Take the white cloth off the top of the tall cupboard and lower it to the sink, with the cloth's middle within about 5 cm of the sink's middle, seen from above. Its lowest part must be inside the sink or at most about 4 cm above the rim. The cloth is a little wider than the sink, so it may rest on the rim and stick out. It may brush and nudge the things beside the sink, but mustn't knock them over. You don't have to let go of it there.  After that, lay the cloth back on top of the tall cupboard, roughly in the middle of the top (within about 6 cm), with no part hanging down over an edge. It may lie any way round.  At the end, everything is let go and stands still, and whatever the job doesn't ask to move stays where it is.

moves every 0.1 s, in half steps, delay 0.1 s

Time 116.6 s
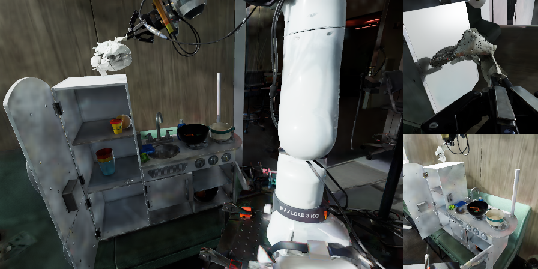C518 R424465475411542486458409493010e545454384

R504494498
R501498497
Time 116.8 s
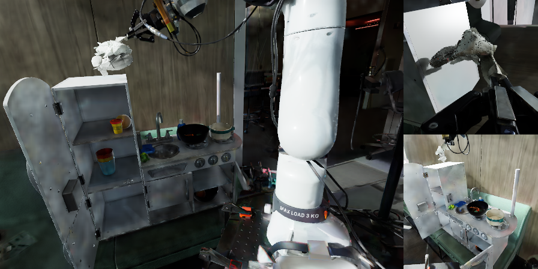C518 R425465476411543486458410494010e545454384

R498500496
hold
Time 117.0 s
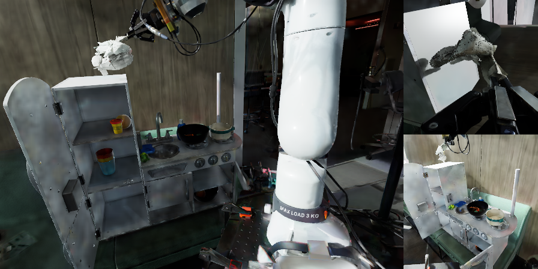C518 R424465475411543486458410494010e545454384

hold
hold
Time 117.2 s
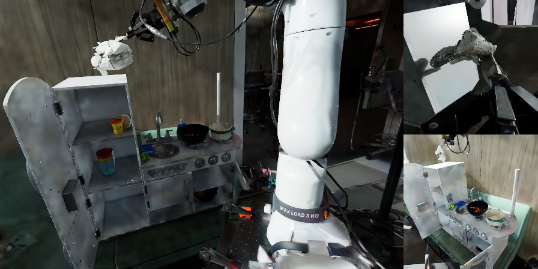C518 R424465475411543486458410494010e545454384

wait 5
R520500517501496497490
R538502535502494495490
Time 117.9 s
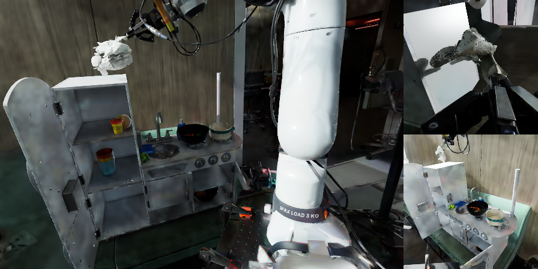C518 R425465475411543486458410494010e545454384

R572502567504488487490
R595504596508484480490
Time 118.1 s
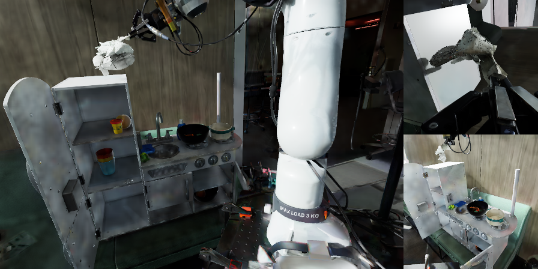C518 R429465477412544483456410494009e545455386

R607522619511480472490
R606542630514478466490
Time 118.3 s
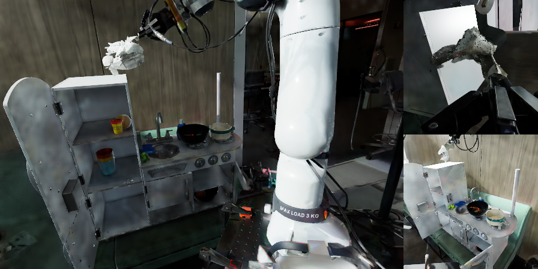C518 R440464484415549480452413492009e543457390

R574592617517478458490
R543634599519480453490
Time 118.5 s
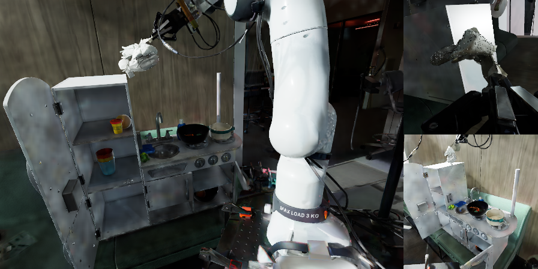C518 R451468493420556478445417488009e540460398

R505670567520484452490
R484686544521488449490
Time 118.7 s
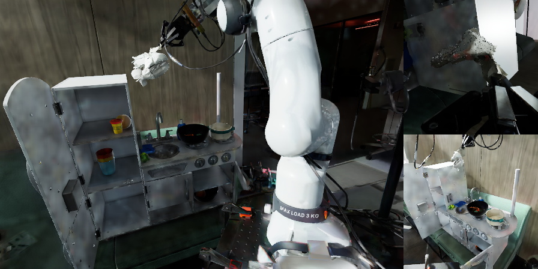C518 R454480499428566478436425484009e536464404

R479684524521490453490
R479676517522494460490
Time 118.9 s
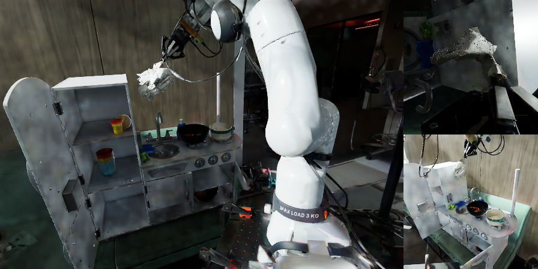C518 R453496501439576478426436481009e532467405

R486672512519494470490
R493672508516494479490
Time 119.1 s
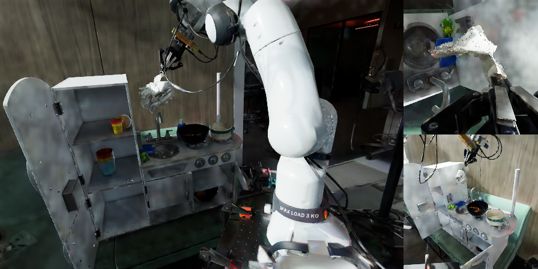C518 R451509502448583481420445478009e529468405

R498664505513496489490
R502658504509496496490
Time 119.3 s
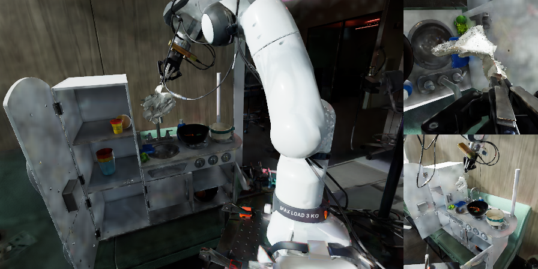C518 R450521503452586483417449476009e526468403

R503642501506496499490
R499628498505496502490
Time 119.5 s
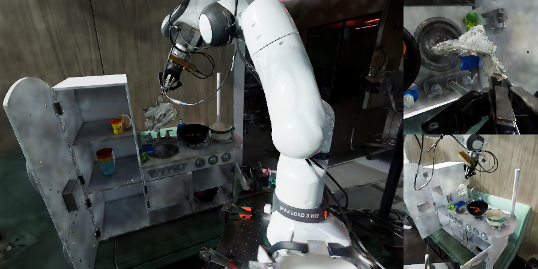C518 R451533503454587483416451476009e525469403

R495606498506496504490
R487590497505496506490
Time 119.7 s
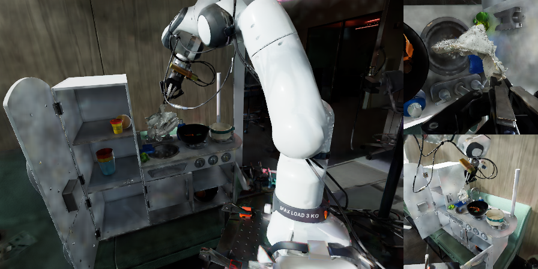C518 R452542503455588483416452476009e524469403

R483570497505496506490
R484558499504496509490
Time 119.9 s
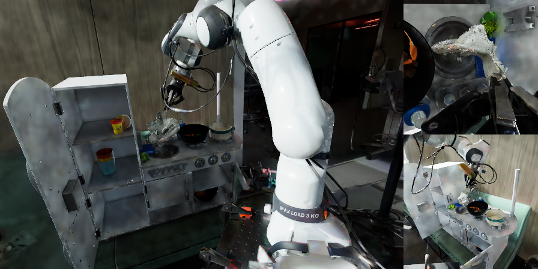C518 R452549503455588483416452475009e523470404

R482536500504498509490
R485518501504498509490
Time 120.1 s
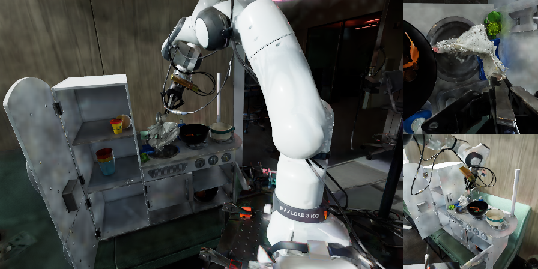C518 R452552503455588483416452475009e522471404

R486506503506498508490
R486500503506498508490
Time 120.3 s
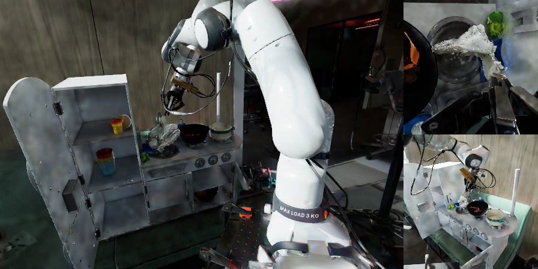C518 R452553503455588483416452475009e522471404

R485500501506498508490
R485500501504498507490
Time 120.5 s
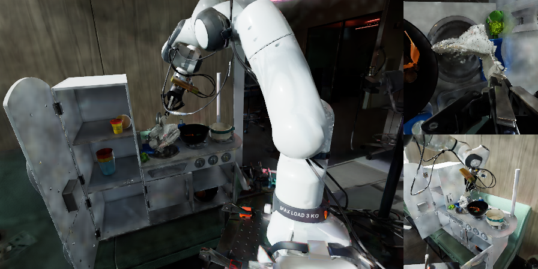C518 R451553503455588484416452475009e522471404

R487500497503498505490
R493500499
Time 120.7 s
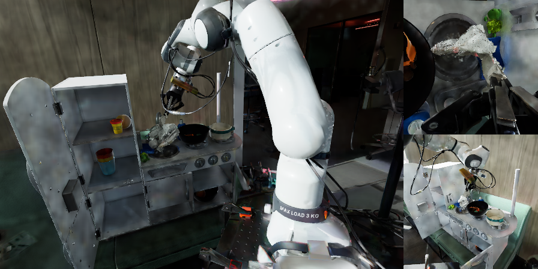C518 R450553503453587484417451474009e522471404

hold
hold
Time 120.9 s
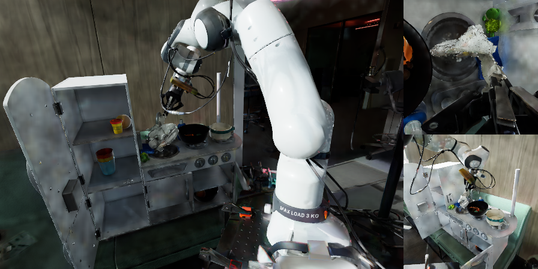C518 R450553503453587484418450473009e522471404

hold
hold
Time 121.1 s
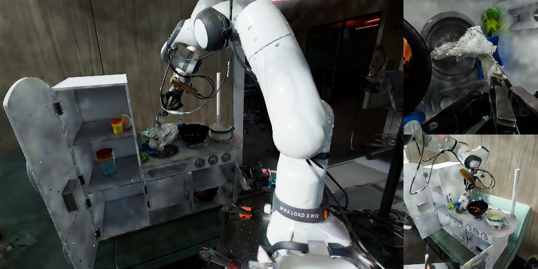C518 R450553503453587484418450473009e522471404

hold
hold
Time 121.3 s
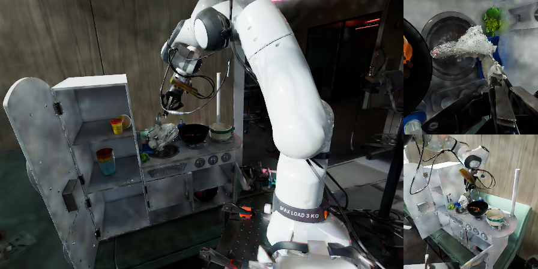C518 R450553503453587484417450473009e522471404

hold
hold
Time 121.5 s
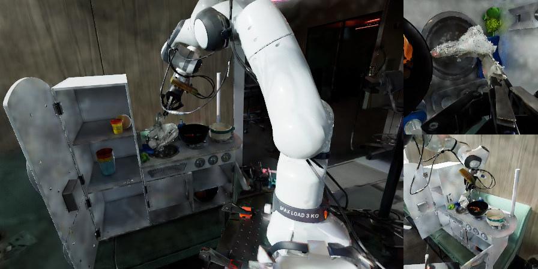C518 R450553503453587485417450473009e522471404

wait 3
R501474497499502503490
R503448496
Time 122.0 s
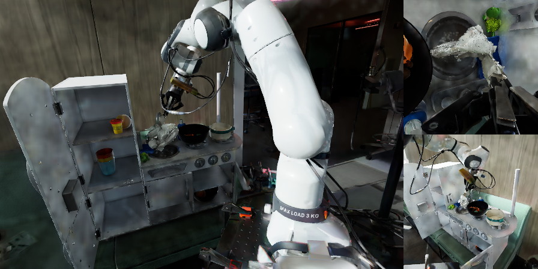C518 R450553503453587485417450473009e522471403

R504402494498504505490
R504362489496508506490
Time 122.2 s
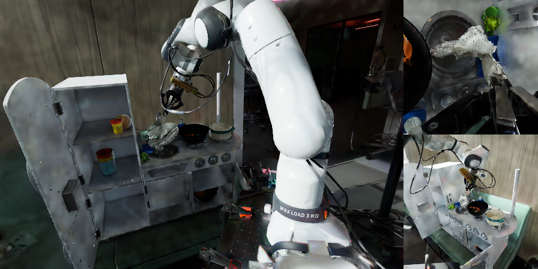C518 R450549504451586486418449473009e523470403

R506328486496510509491
R511312486494512510490
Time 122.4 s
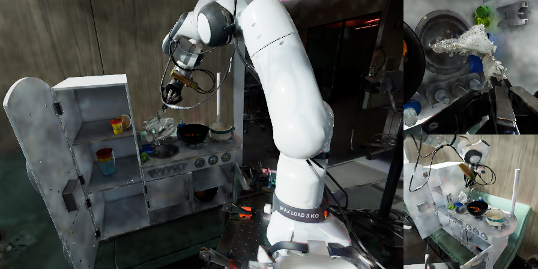C518 R449538503448584486420446475009e526467401

R512310485493516513490
R513316487494518514490
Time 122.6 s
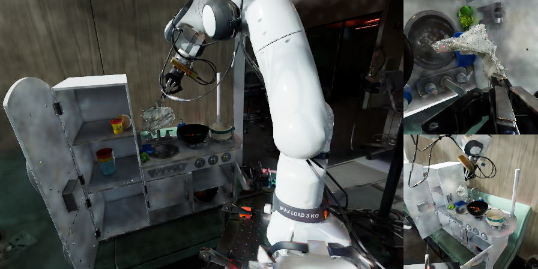C518 R449523502443581488422442478009e530464399

R512320487494522519490
R508322489493524526490
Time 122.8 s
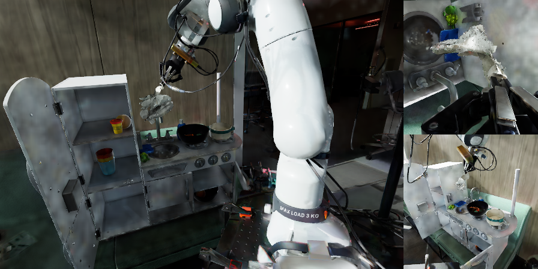C518 R450510502438578491424437482009e534461396

R505320488491528531490
R504318489491530536490
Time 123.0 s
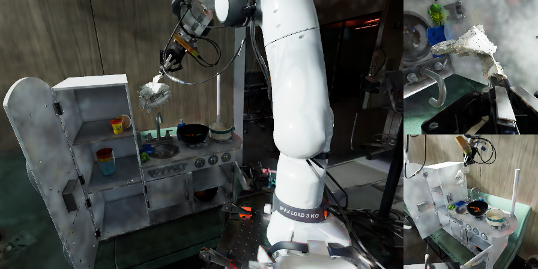C518 R450497501432573493428431487009e538459394

R498318492493532539490
R493318490494534541490
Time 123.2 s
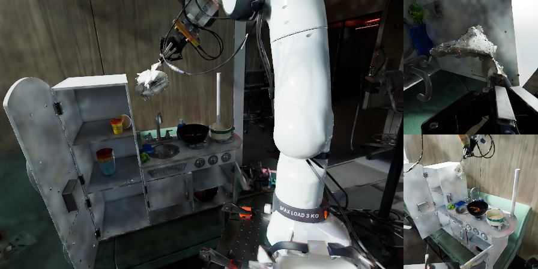C518 R451483501424565498435424493009e542457391

R459334476496534540490
R427352461496534540490
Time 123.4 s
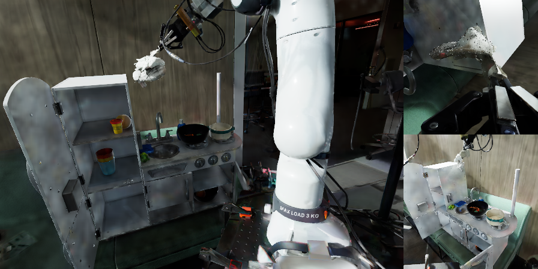C518 R450469501418557505443418498009e546455388

R382404443496532536490
R354450432495528530491
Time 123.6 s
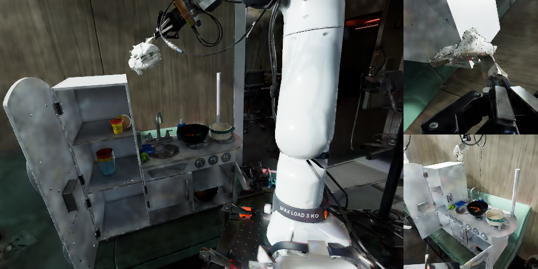C518 R443458498413548512452412502009e548454384

R339494429496524522490
R336516432497522517491
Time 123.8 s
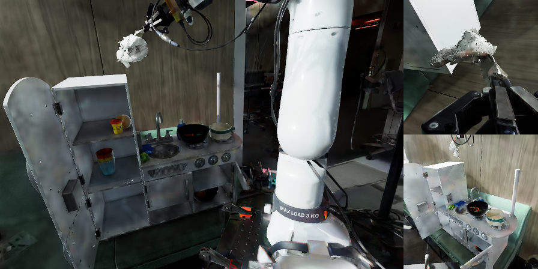C518 R431456493411542517458409505009e548453382

R339524438498520514491
R342522443500520513491
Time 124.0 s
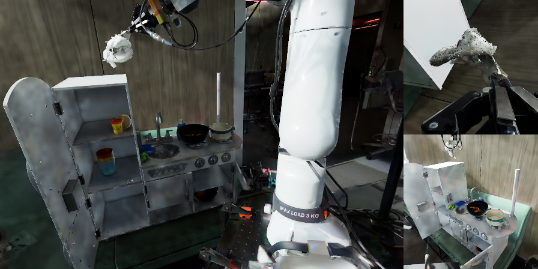C518 R418458486410539522462408507009e546453380

R342528449500522513490
R342534452500522513490
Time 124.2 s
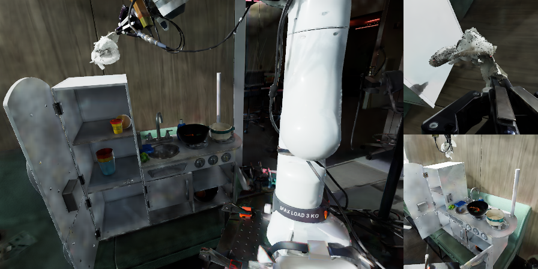C518 R407460481410536526465407508009e542454380

R397570460497520504490
R451598469496516496491
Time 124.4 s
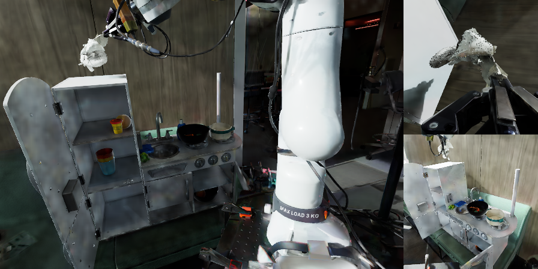C518 R396464476411534530467406510009e537455379

R517610485493512490491
R562606494493506486491
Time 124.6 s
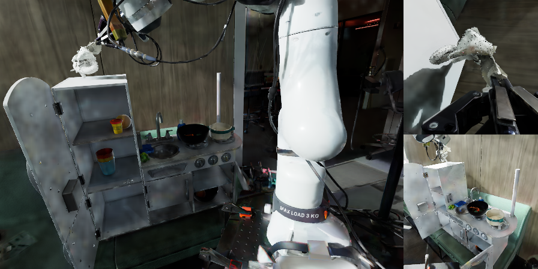C518 R394474475413537533465407512009e535456379

R578594495492504484491
R580584486492500484491
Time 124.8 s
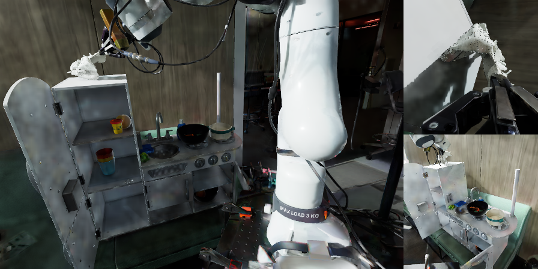C518 R398482476415541533462409515009e537455378

R567576486494498483491
R553574485496496479491
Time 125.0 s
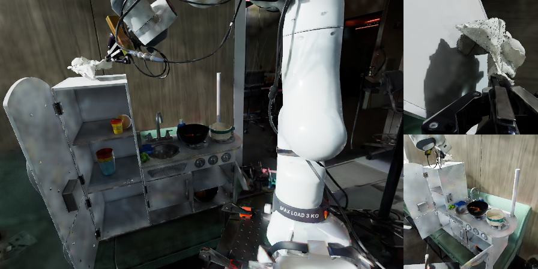C518 R404488476417545533459410518009e539454378

R538566486497496481491
R526560485495496482491
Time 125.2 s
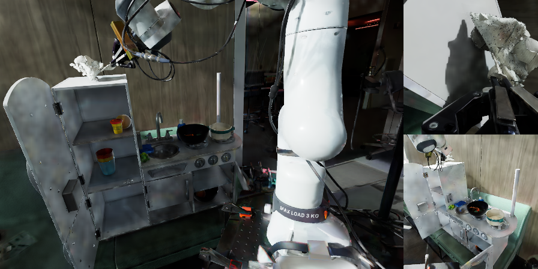C518 R407493475419548533455412518009e541454377

R516540487496498487491
R511522490496498491491
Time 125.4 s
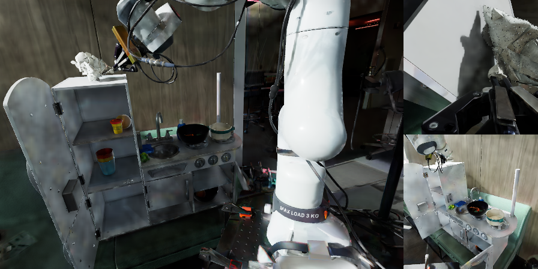C518 R408497475420551532453414518009e542454377

R507508492497498495491
R507502492
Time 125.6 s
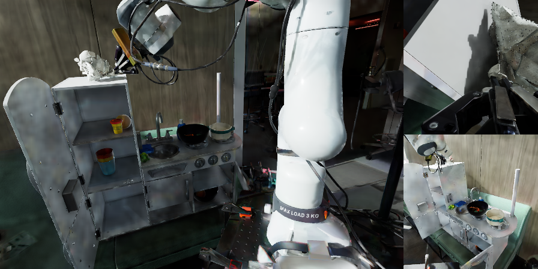C518 R408498475421552532452414519009e542454377

R505500493
R505500493
